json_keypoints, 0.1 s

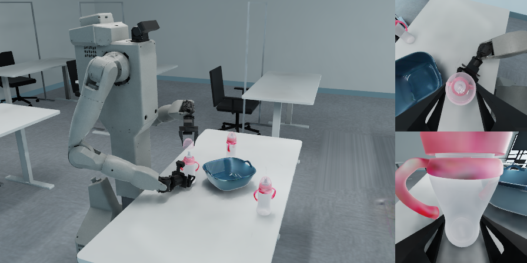R 355 -6 36, 28 94 -17, 96 -28 0, 67. L 353 -3 232, 21 -61 -76, -95 -32 0, 59. Camera 994 -1663 951, -31 89 -34, 94 33 0
{"right": {"points": [320.9, -119.0, 56.8, 313.0, 6.7, 36.0, 396.2, -18.0, 36.2]}, "left": {"points": [328.5, 70.1, 323.2, 316.1, -15.8, 231.6, 390.5, 9.4, 231.5]}}

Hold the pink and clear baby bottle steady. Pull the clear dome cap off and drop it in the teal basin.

{"right": {"points": [320.8, -119.0, 58.9, 301.8, 9.9, 37.6, 407.2, -21.4, 38.0]}, "left": {"points": [365.6, 75.6, 320.1, 370.9, -3.7, 228.2, 407.7, 8.1, 228.3]}}
